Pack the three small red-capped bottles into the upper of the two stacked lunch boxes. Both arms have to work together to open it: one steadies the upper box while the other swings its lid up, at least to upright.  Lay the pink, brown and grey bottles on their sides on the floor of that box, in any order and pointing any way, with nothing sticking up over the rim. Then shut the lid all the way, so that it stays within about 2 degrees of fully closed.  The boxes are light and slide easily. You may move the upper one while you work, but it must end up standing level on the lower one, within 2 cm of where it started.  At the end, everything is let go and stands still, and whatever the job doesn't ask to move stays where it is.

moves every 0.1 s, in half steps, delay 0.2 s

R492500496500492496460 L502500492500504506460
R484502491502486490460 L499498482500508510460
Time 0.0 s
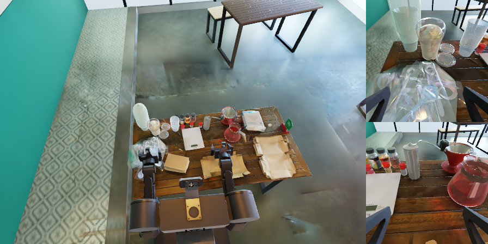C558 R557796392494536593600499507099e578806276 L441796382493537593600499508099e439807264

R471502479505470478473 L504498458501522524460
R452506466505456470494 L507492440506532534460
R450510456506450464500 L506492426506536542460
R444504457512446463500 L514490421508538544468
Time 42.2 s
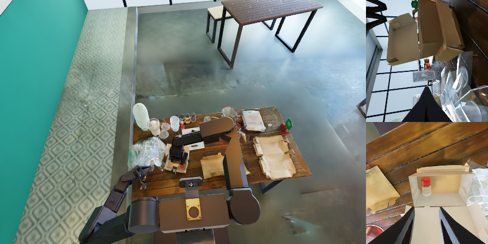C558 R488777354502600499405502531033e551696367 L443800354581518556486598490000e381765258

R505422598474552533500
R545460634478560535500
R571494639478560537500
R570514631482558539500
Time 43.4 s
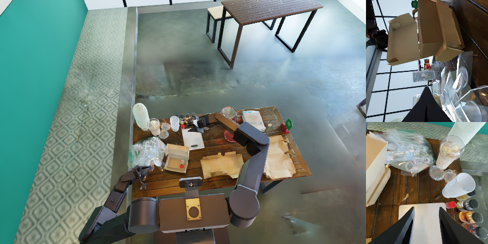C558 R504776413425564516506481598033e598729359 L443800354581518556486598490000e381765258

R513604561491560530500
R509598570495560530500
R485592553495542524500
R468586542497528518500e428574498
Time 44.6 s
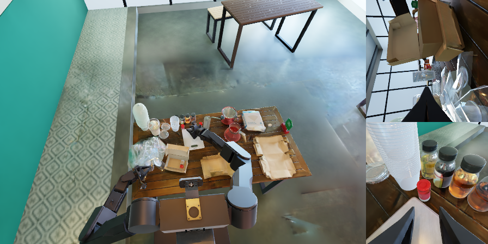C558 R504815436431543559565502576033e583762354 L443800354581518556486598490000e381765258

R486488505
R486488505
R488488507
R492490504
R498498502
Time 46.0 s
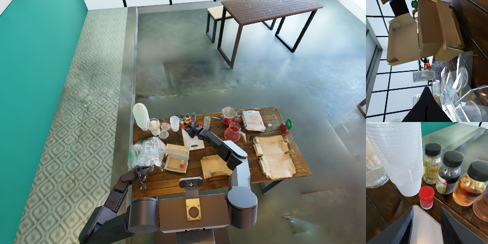C558 R498816438430542558564501576036e575761357 L443800354581518556486598490000e381765258

R493516524
R497514522
R499508514
R500504510
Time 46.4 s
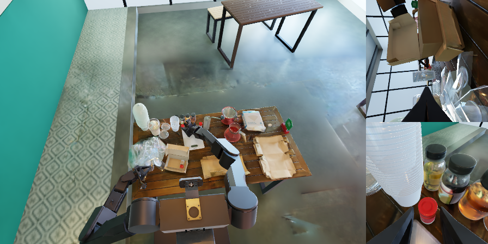C558 R494818442430542559565501576036e566759359 L443800354581518556486598490000e381765258

R500500506
hold
hold
R498496502
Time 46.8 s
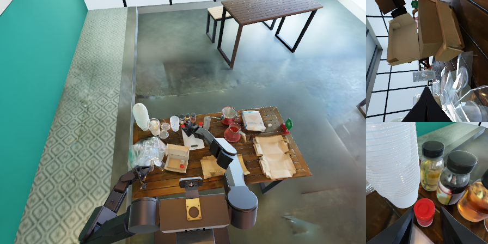C558 R494819443431542559565500576036e563759360 L443800354581518556486598490000e381765258

hold
hold
hold
hold
hold
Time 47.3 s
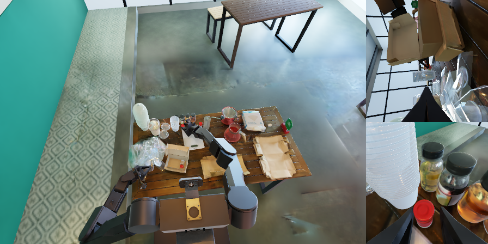C558 R494819444431542559565500576036e563759360 L443800354581518556486598490000e381765258

R496500500500500500474
R492500500500500500474
R494500500500500500486
R498500500500500500487
R502500500500500500487
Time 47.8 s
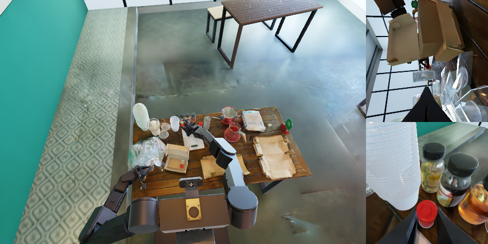C558 R492819443431542559565500576025e562758360 L443800354581518556486598490000e381765258

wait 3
R502490500
R502480500500498500490
R498450496
R506426500502498500490
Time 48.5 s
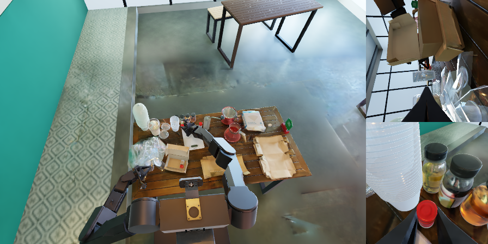C558 R491818443431543558564500577025e564758360 L443800354581518556486598490000e381765258

R506402468510478496490
R501388438514460491490
R500388410517448485490
R499396398519444481490
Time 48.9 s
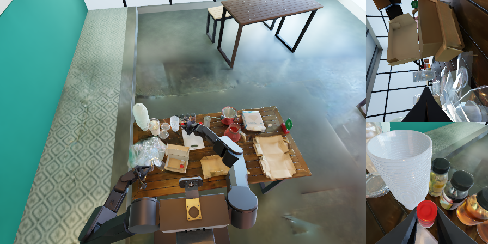C558 R493808439429547553557495582025e574755360 L443800354581518556486598490000e381765258

R497402390519442481490e574450492
R499404392521442483490e560448493
R501400396521442489490
R507396402525442487490
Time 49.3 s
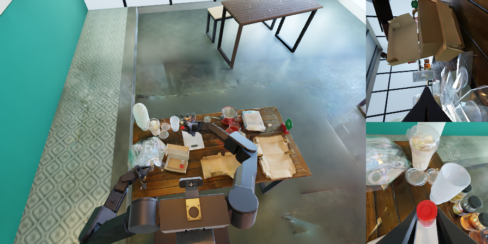C558 R493789416420555524513478597024e590742360 L443800354581518556486598490000e381765258

R509400401525444487490
R505412394523442487490
R496426386519438479490
R486430385515438475490
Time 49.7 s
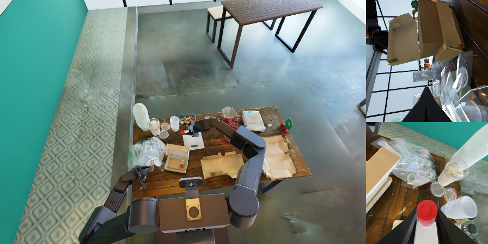C558 R495769396421561499471463588024e595729361 L443800354581518556486598490000e381765258

R464446386512442465490e435424529
R440466377510444457490e394412537
R426496375512450449490
R432516387519458441490
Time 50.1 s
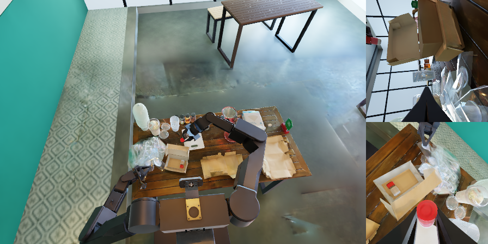C558 R490759374444579477431470566024e585711364 L443800354581518556486598490000e381765258

R451546404529460443490
R464572416535462446490
R495604432538466456490
R513622447542466464490
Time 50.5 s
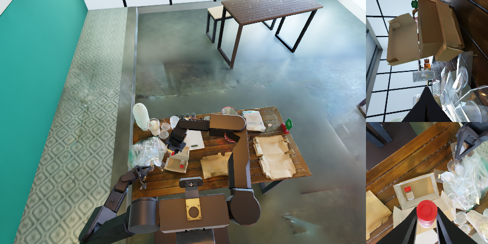C558 R479766357485598487410492542024e556694366 L443800354581518556486598490000e381765258

R527616469533472476490
R531614480523476485490e477592517
R524586495510486494490e505590520
R518564505500492498490
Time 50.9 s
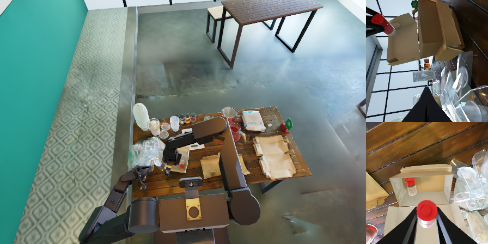C558 R482787356503598519403499523024e540697366 L443800354581518556486598490000e381765258

R513534519
R513520521496506500490
R507514512496506500490
R504510502
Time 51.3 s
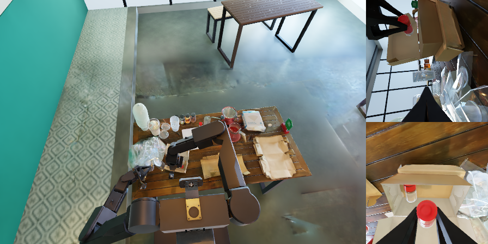C558 R484795358503598521402500518024e540707368 L443800354581518556486598490000e381765258

R502508496e510520504
R502508494
R502510492494502502490
R500504496494502502490
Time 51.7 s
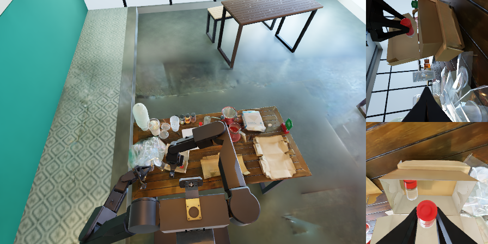C558 R485796359505598521402501518024e541708368 L443800354581518556486598490000e381765258

hold
hold
hold
hold
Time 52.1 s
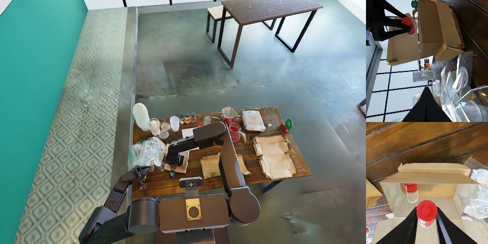C558 R485796359504598519402500519024e542709368 L443800354581518556486598490000e381765258

hold
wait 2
R500508502
R500516504
R502532506500502500490
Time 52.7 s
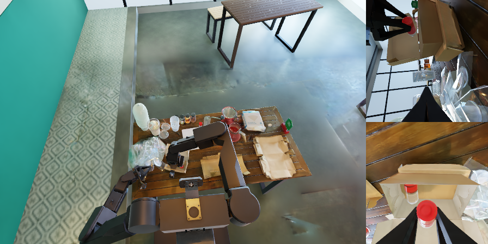C558 R485797359504598519402500519024e542711368 L443800354581518556486598490000e381765258

R502544506
R504546504
R504542502e506546502
R504530502e506538500
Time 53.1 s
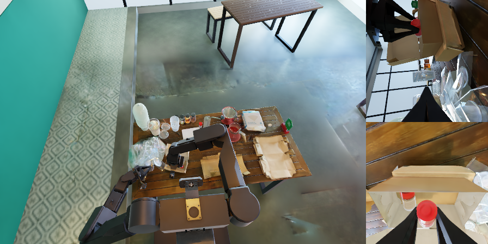C558 R484804360503598518402500520024e542717369 L443800354581518556486598490000e381765258

R500526500
R498512502
R498506502
hold
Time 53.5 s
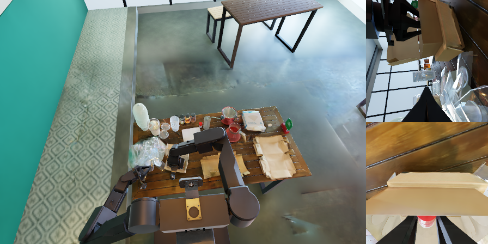C558 R485809360504598518402501520024e543723369 L443800354581518556486598490000e381765258

hold
hold
hold
R498500500502500502514
R498500500500500502509
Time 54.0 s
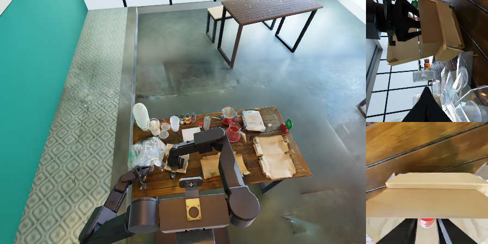C558 R485809360504598518402501520024e543723369 L443800354581518556486598490000e381765258

R502500498500500500506
hold
R502502496
R502502498
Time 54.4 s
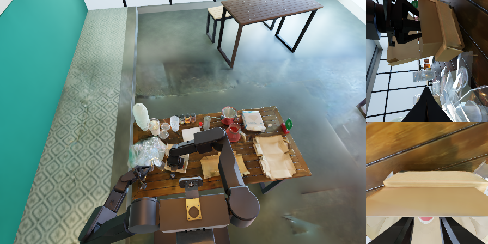C558 R485809360504598520402500520033e543723369 L443800354581518556486598490000e381765258

R502502498
R502502498
R502490496
R502476496
R498440496
R496406500
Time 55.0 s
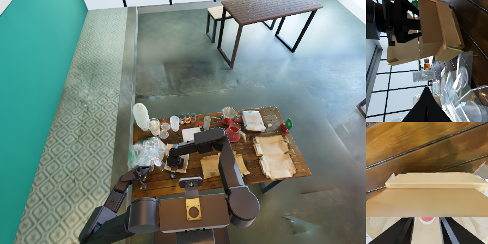C558 R485809359505598517402501521033e543720369 L443800354581518556486598490000e381765258

R490372510500506504500
R486358505490516506500e516386491
R483354517485530513500e533390488
R483358521475542517500
